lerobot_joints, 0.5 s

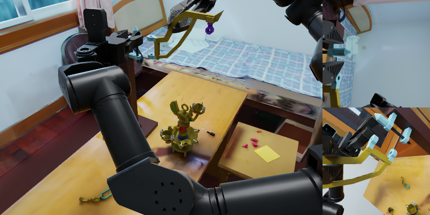R joints -116 -50 80 -97 118 -31 -48, 498 -6 530, 23 87 -44, -89 0 -46, 15. L joints -80 35 -45 -72 60 32 -49, 627 33 487, 30 -95 -8, -95 -30 0, 35. Camera 149 592 760, 43 -66 -61, -84 -55 0
{"right_j1.pos": -116.0, "right_j2.pos": -50.1, "right_j3.pos": 79.8, "right_j4.pos": -97.2, "right_j5.pos": 117.8, "right_j6.pos": -30.8, "right_j7.pos": -47.7, "right_grip.pos": 14, "left_j1.pos": -79.6, "left_j2.pos": 34.9, "left_j3.pos": -45.0, "left_j4.pos": -72.3, "left_j5.pos": 60.3, "left_j6.pos": 32.0, "left_j7.pos": -49.4, "left_grip.pos": 33}

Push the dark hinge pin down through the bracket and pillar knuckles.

{"right_j1.pos": -116.0, "right_j2.pos": -50.1, "right_j3.pos": 79.8, "right_j4.pos": -97.2, "right_j5.pos": 117.8, "right_j6.pos": -30.8, "right_j7.pos": -47.7, "right_grip.pos": 0, "left_j1.pos": -80.1, "left_j2.pos": 31.6, "left_j3.pos": -45.9, "left_j4.pos": -70.2, "left_j5.pos": 59.3, "left_j6.pos": 31.3, "left_j7.pos": -47.8, "left_grip.pos": 28}
